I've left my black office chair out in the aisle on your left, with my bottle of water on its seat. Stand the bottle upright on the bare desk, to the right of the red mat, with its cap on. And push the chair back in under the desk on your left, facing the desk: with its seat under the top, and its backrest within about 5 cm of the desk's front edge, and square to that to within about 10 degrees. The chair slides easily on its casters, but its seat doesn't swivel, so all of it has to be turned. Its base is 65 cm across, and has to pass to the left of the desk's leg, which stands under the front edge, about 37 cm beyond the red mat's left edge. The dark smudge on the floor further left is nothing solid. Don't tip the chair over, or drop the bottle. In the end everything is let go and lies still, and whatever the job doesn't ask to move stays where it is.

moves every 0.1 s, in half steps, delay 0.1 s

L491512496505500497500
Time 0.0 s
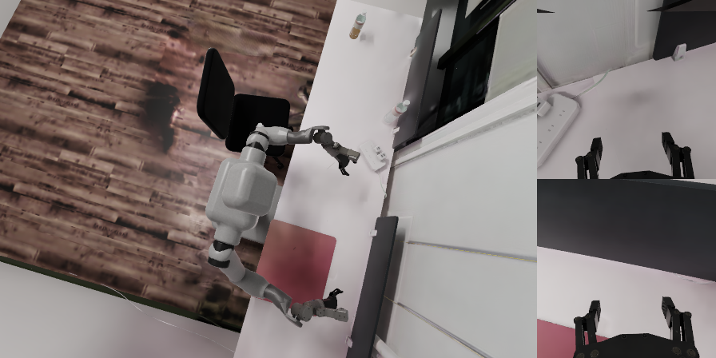C580 R592822160582557501500501400073e468809191 L611822321570556455446498416072e491813364

L481522492511500493500
L465540484516498490500
L454550481519498487500
L434564478523498486500
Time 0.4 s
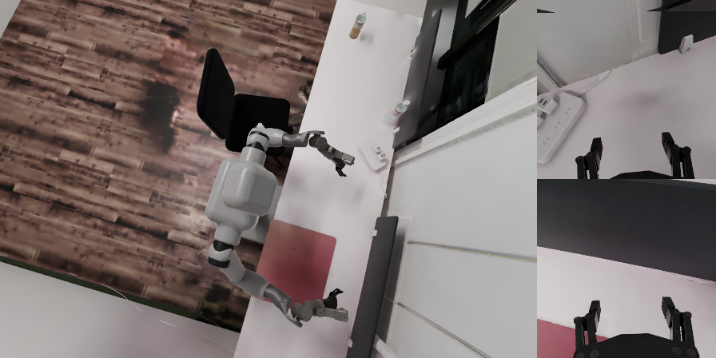C580 R592822160582557501500501400073e468809191 L606828319575554462448513415072e481813362

L423572483530496482500
L401576493532494481500
L388576505530494480500
L383564529524490481500
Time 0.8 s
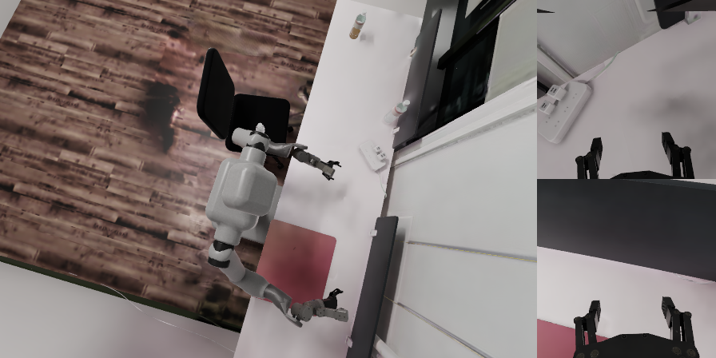C580 R592822160582557501500501400072e468809191 L590840320586546479458541419072e459806360

L383556549517486485500
L391540572507484488500
L396530583501484489500
L406520599496484491500
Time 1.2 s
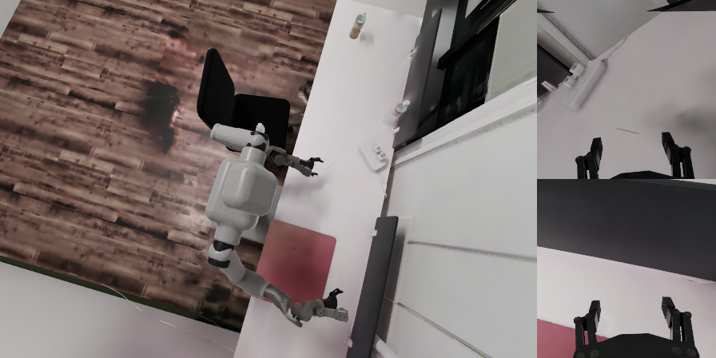C580 R592822160582557501500501400072e468809191 L570846332593535490472551419072e438791360

L411518602488484493500e453418519
L416518607484482494500e468428521
L418520604482482496500
L416526605481480499500
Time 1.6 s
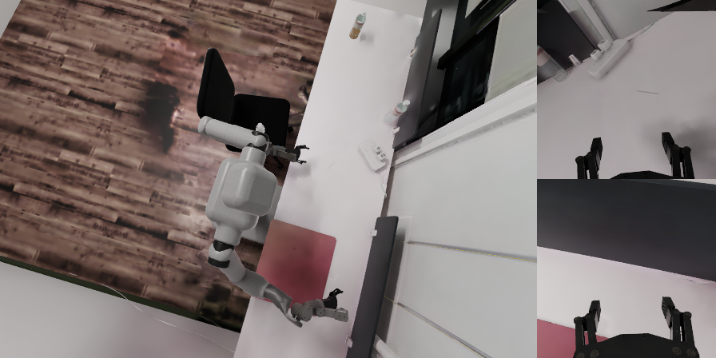C580 R592822160582557501500501400072e468809191 L553849352596529498486541410072e430777362

L416530605481478499500
L414538597480478501500
L415544593478476502500
L413550585478474504500
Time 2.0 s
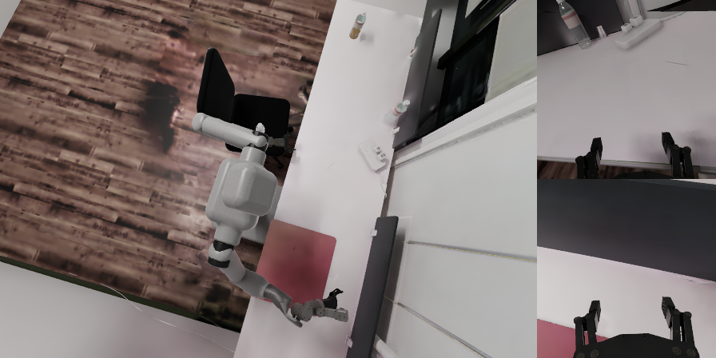C580 R592822160582557501500501400072e468809191 L537855372596528509502525403072e427771362

L411556579481474505500
L409560570483474505500
L406562566483472505500
L404560560483470507500
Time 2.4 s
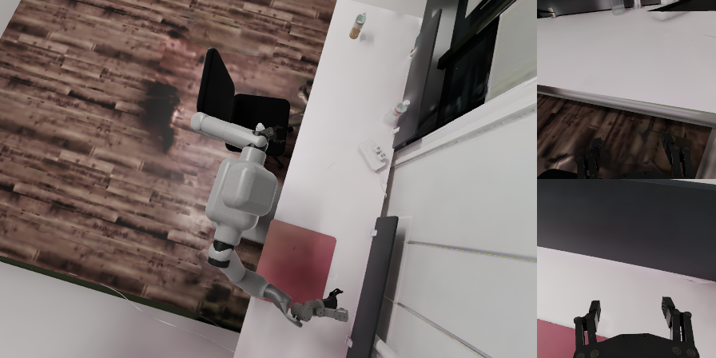C580 R592822160582557501500501400072e468809191 L519866388592532524522511403072e427771362

L403560556486470508500
L399554556487468507500
L396548554489468505500
L405536546491474504500
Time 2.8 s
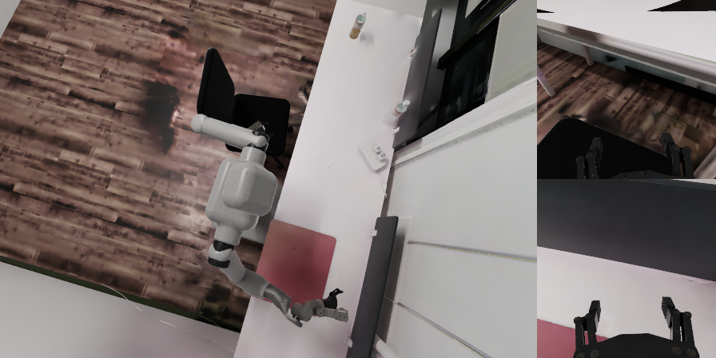C580 R592822160582557501500501400072e468809191 L498877400582539541543503410072e427773360

L414528541493478504500
L431516535495482503500
L443508527497486503500
L460502521496490501500
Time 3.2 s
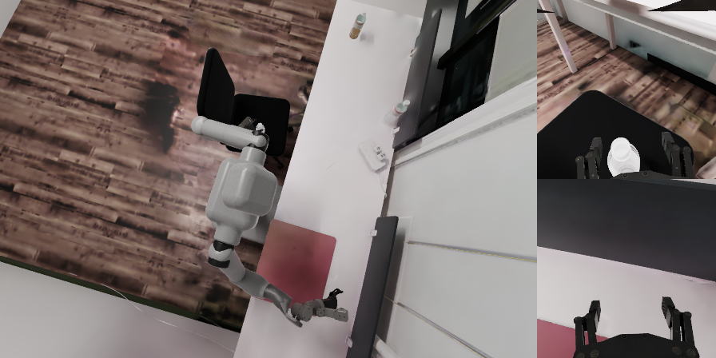C580 R592822160582557501500501400072e468809191 L484881408575543550555500416072e426773359

L469500516498492501500
L486500508
L493500504
hold
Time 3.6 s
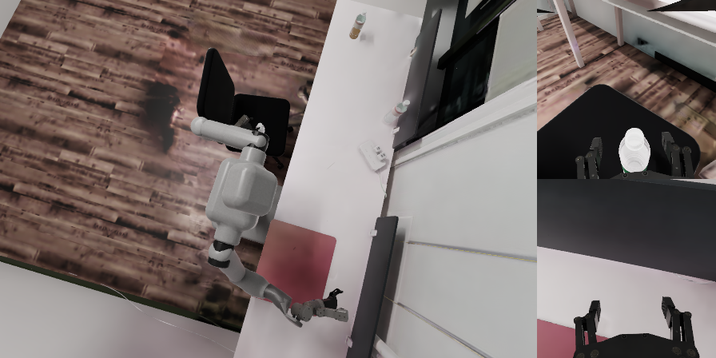C580 R592822160582557501500501400072e468809191 L480881410574544552558500418072e426773358

hold
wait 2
L505514503500498500500
L512526507500494500500
L525542510502490499500
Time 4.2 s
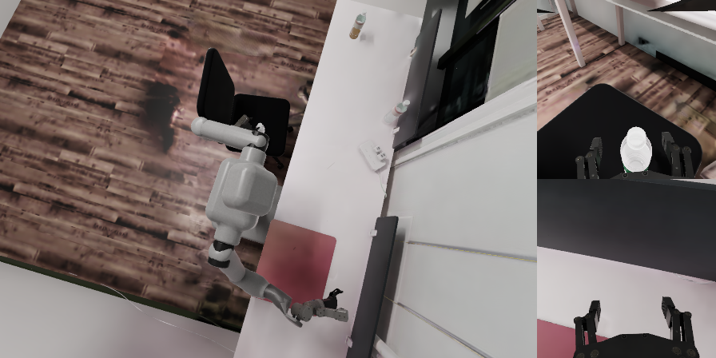C580 R592822160582557501500501400072e468809191 L480883411572544553559500420072e427776358

L527546509501488498500
L522534505499492498500
L516528506499492498500
L514526507502492499500
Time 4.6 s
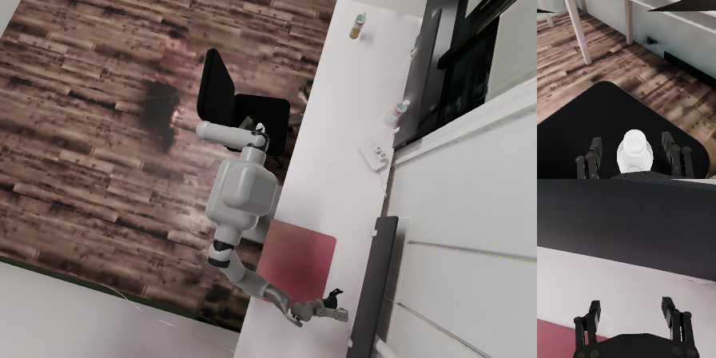C580 R592822160582557501500501400072e468809191 L484890412569543558564500423072e430783357

L516524504500494500500
L511520503500496500500
L507514504
L509512504499496498500
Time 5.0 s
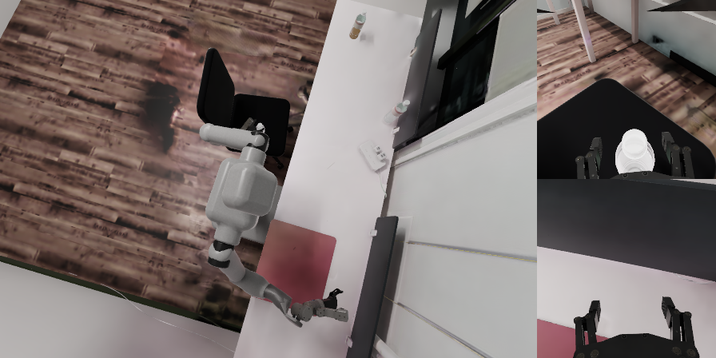C580 R592822160582557501500501400072e468809191 L486894413567543561567500426072e433787356

L510512506
L511512503502496499500
L511512503
L509508502
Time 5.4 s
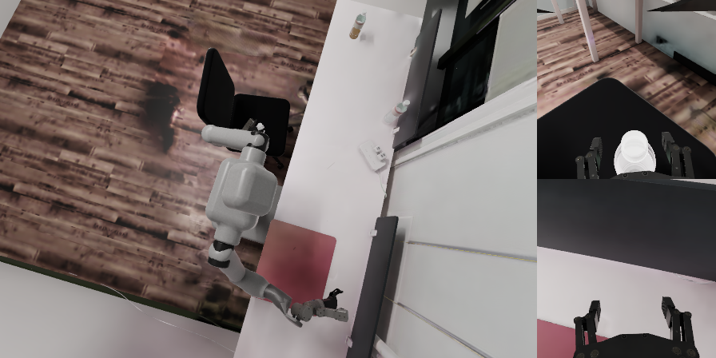C580 R592822160582557501500501400072e468809191 L488897414566542563569500428072e434790355

L504504501499498498460
L504500501499500498460
L504500499500500500460
L500500500500500500460
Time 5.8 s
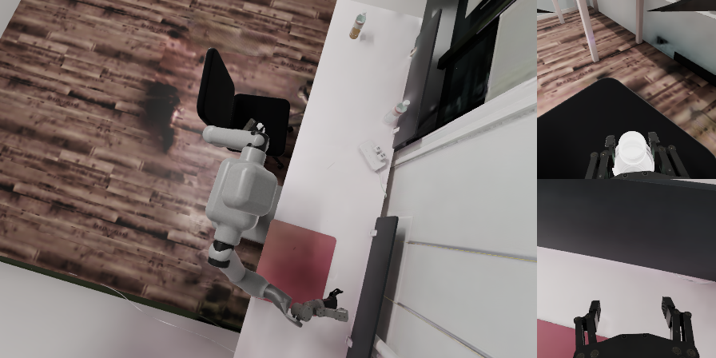C580 R592822160582557501500501400072e468809191 L488897414565542563569500428029e435791355

L502500499500500500471
L502500499500500500472
L500500500500500500472
L500500500500500500472
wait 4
L501484502
L499468504500498500490
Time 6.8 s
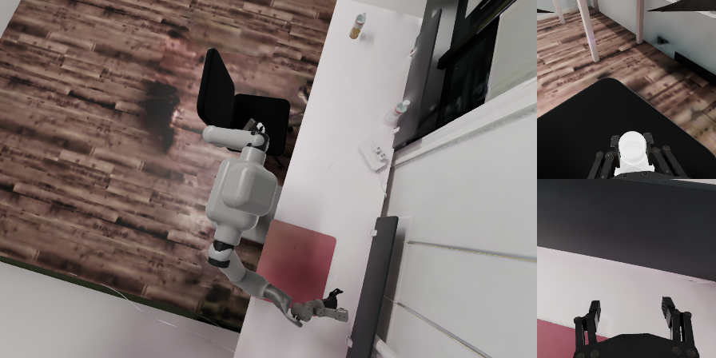C580 R592822160582557501500501400072e468809191 L488897414565542563569500428029e434789356

L496446524500490500490
L492432541502484499490
L496420571501474498490
L498418596502464499490
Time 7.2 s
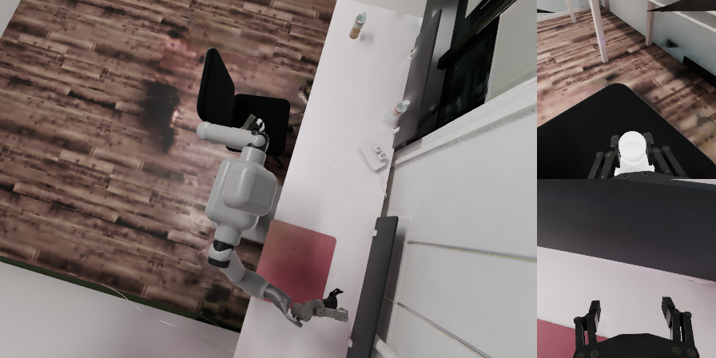C580 R592822160582557501500501400072e468809191 L487886421557544570578500437029e430781358

L511414621504458499490e499458542
L521414635503452497490e510474547
L539416641503454497490
L549418640503456497490
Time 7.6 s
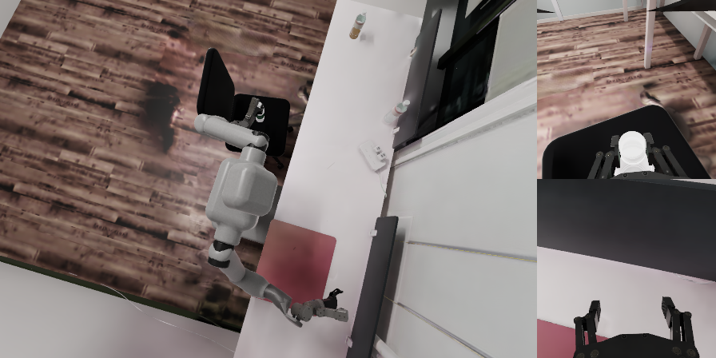C580 R592822160582557501500501400072e468809191 L488871447529544585595501468029e432776366

L565416636503458497490
L576416631503460497490e565536557
L590416623503466495490e580542560
L593416618505466495490
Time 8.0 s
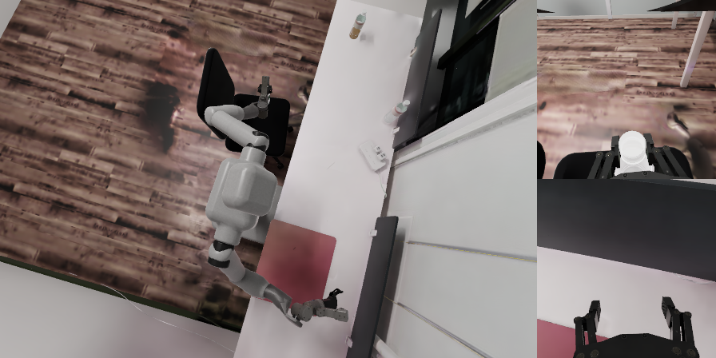C580 R592822160582557501500501400072e468809191 L500856473502544590600502497029e444780378

L607412606505472497490
L615412598503476497490
L623410583501482496490
L627410572501486498490
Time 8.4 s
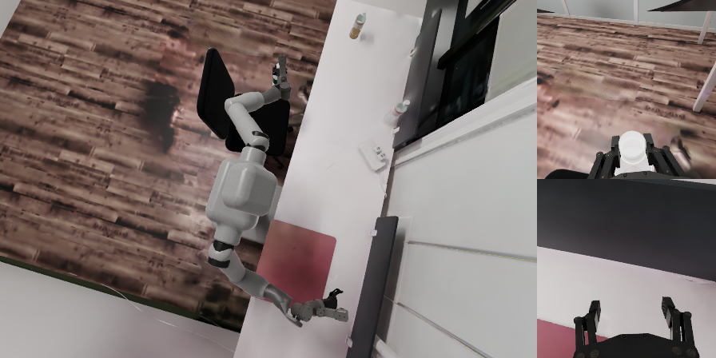C580 R592822160582557501500501400072e468809191 L521840492486543589599501515029e467783391

L632410554503494497490e631488534
L637412541e630482522
L639416519501502498490
L643412508501506498490
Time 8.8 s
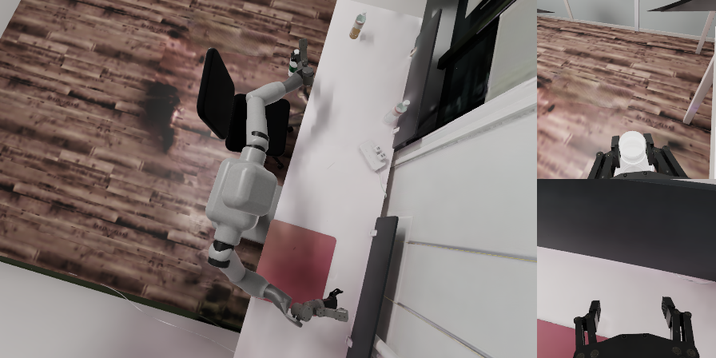C580 R592822160582557501500501400072e468809191 L547824500484542589599501517029e492779397

L643414491501512498490
L641416477501516498490
L638420460501522498490
L637422447501526498490
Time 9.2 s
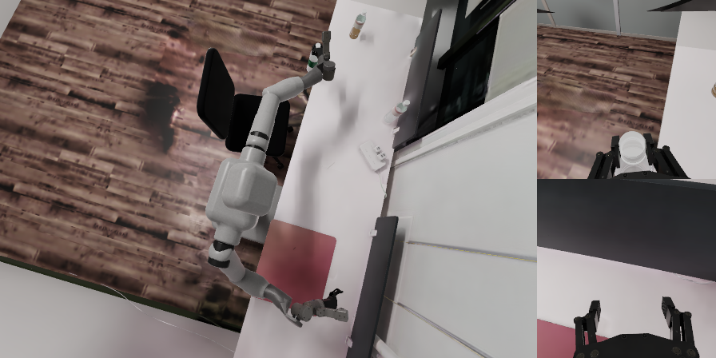C580 R592822160582557501500501400072e468809191 L575809496495543590600500505029e509772397

L633426430502530499490e536498488
L627430417501532498490e528504489
L619440401499534496490
L613444394501538498490
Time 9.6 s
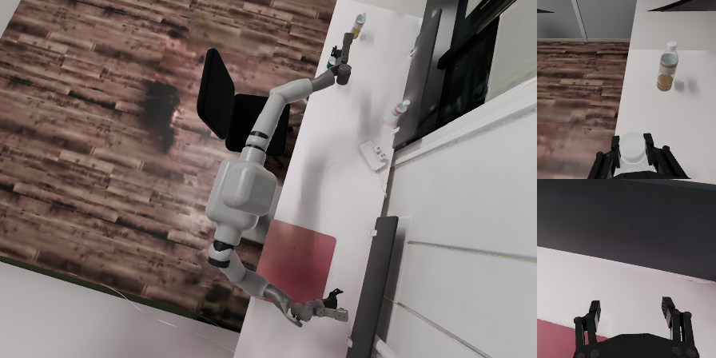C580 R592822160582557501500501400072e468809191 L600796479515543589599500483029e515771396

L604450384501540498490
L596454376501540498490
L585458366502542499490e502516493
L577464362502542499490e504520491
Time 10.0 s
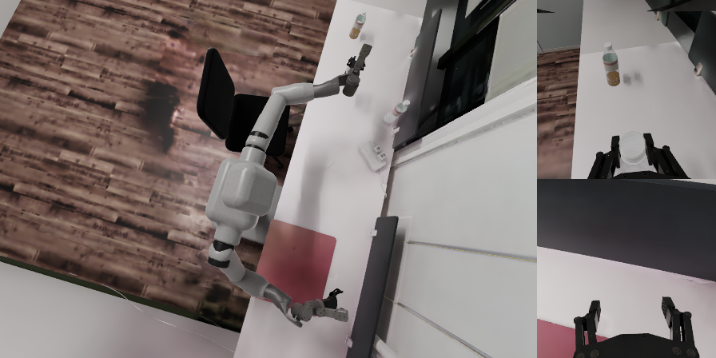C580 R592822160582557501500501400072e468809191 L620789454540542581589501455029e515772395

R503500510499498498500 L568470356499542498490
R503502520501494498500 L560474352499542498490
R508504537503490495500 L553480348499542498490
R509504549503488495500 L548486343499542498490
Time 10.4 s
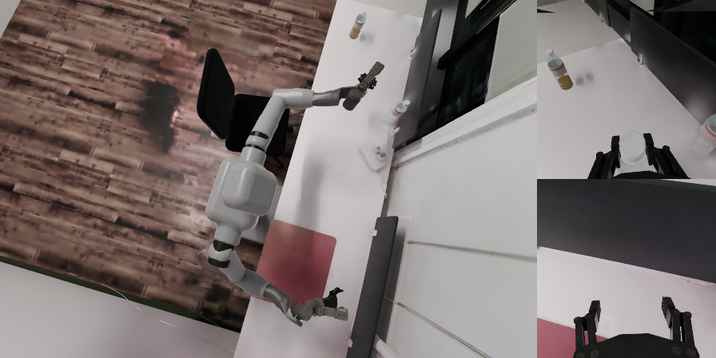C580 R593822163583555503503502400072e467810192 L632785424562543566573500431029e516775393

R511506565504484493500 L539488341501542498490e508526483
R514506575504482491500 L532492339501540498490e511530480
R515508581504480491500 L524496339499540498490
R517508587506478490500 L519496338499540498490
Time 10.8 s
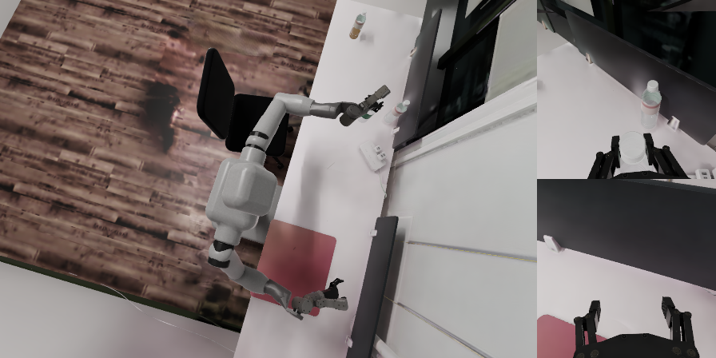C580 R596823177585550515515503401072e467811194 L639785392578543545550501413029e518780390

R515508587506478490500 L513502337499538498490
R515510587506480490500 L509504336499538498490e520534468
R515510587506480490500 L503504338499538498490e519538464
R515510587506478490500 L499508337498536499490
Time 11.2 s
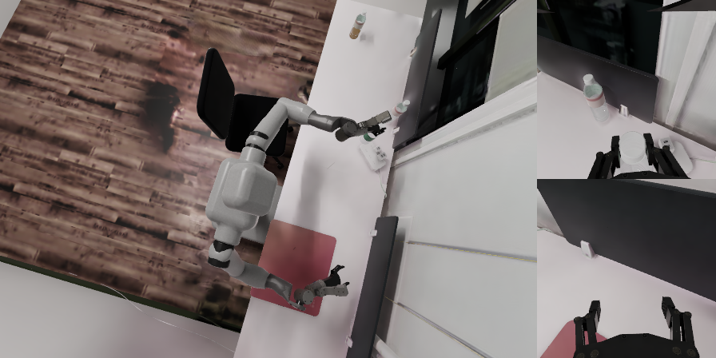C580 R599823194586542529530505405072e467813198 L640787360587543523525501403029e521784386

R514510585504478491500 L493510339499536498490
R516508585504478491500 L490512337499536496490
R517506587506478490500 L484516339499534498490
R516504585505480488500 L480518338499532498490e525538444
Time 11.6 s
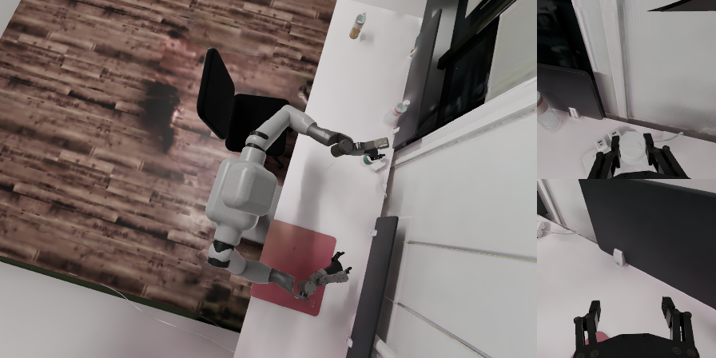C580 R602825210583535543544505411072e469813201 L638791328590543501501501400029e525790378

R517506587505480488500 L476518339498532499490e523540438
R515506587506478490500 L472522338498534499490
R517506587504478491500 L470522340499532498490
R516504585504480491500 L467524343498530501490
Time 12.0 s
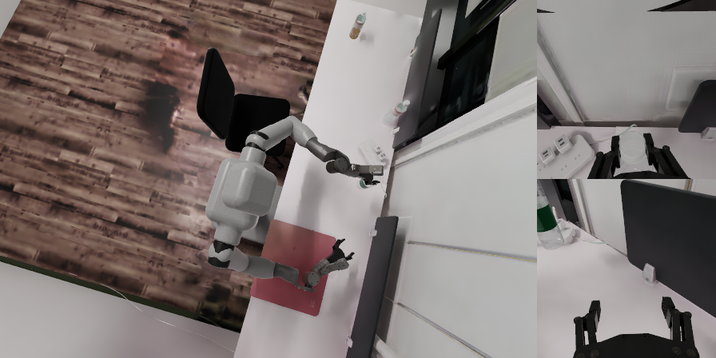C580 R605826227578527556557503418072e474813204 L633797296588542481478501402029e530797367

R516504583504480491500 L469522357498526501490
R515504579504480491500 L472520377499522498490e511524441
R513504565504482491500 L477514403499518498490e506520451
R510504555502486493500 L477514419498516501490
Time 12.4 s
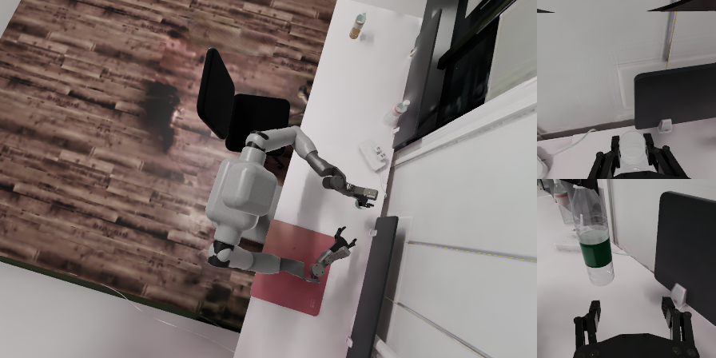C580 R608826243572520567568501427072e480813207 L626802270584543466462500407029e533800357

R509504541503490495500 L488506445499510498490
R507500533501492498500e517492493 L492502461498506499490
R503500518e507494488 L497496480
R501502504 L500494492
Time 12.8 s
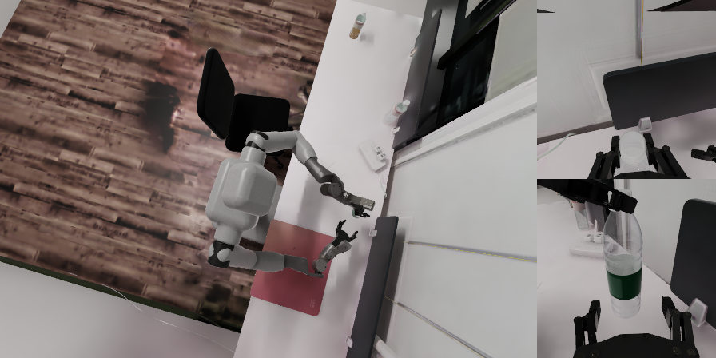C580 R609827249569518571572500430072e483812207 L624805262582543462458500409029e533801353

L503490497
L503492497
L503492497
L501492498
L501494498
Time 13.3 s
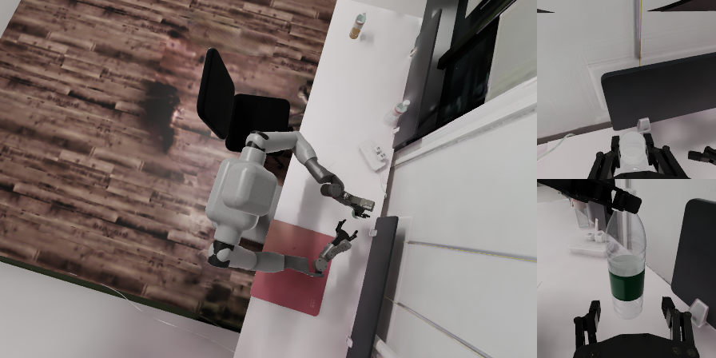C580 R609827249568518571572500430072e483811207 L624804262582543462458500409029e534801352

L500494500
L500496500
hold
hold
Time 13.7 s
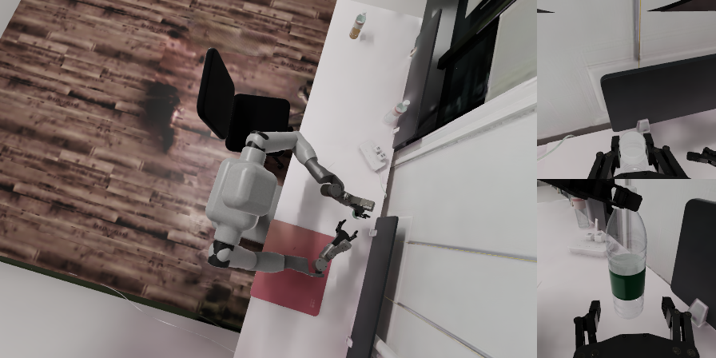C580 R609827249568518571572500430072e484811207 L624804262582542462458500409029e534801352

hold
R512504513
R524508527
R537510546
R542512549
R531508537
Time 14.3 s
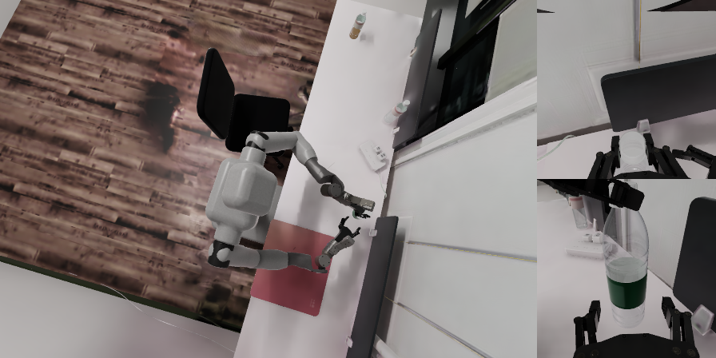C580 R616829256569518570572500430072e489809209 L624804262582542462458500409029e534801352

R524506529e528484497
R524506527e527482493
R521510525
R518506520
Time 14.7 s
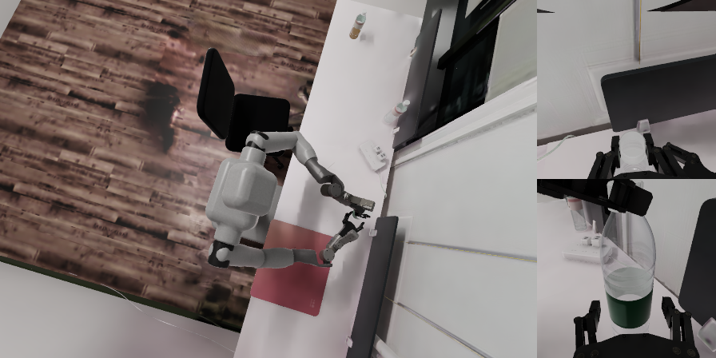C580 R620831261569518570572500430072e495806211 L624804262582542462458500409029e534801352

R511502518
R510502514
R510502514e515488494
R510502514e516488492
